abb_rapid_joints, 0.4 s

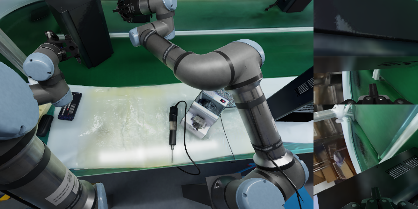R joints -66 -151 -47 -10 125 92, 892 92 231, 42 82 -40, -47 -18 -87, 1. L joints -76 -113 -120 26 86 86, 700 342 214, 88 13 -46, -43 -17 -89, 1. Camera 77 0 753, 44 -10 -89, -11 -99 5
T_ROB_R: MoveAbsJ [-65.8,-151.4,-47.2,-10.3,124.8,91.7], vmax, fine, tool0;
T_ROB_R: g_MoveTo 0.8;
T_ROB_L: MoveAbsJ [-76.4,-112.8,-120.4,26.0,85.8,86.2], vmax, fine, tool0;
T_ROB_L: g_MoveTo 0.7;

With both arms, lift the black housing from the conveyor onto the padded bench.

T_ROB_R: MoveAbsJ [-63.8,-153.5,-44.6,-10.1,121.3,93.0], vmax, fine, tool0;
T_ROB_R: g_MoveTo 0.4;
T_ROB_L: MoveAbsJ [-77.0,-116.2,-117.1,26.1,86.2,86.0], vmax, fine, tool0;
T_ROB_L: g_MoveTo 0.0;
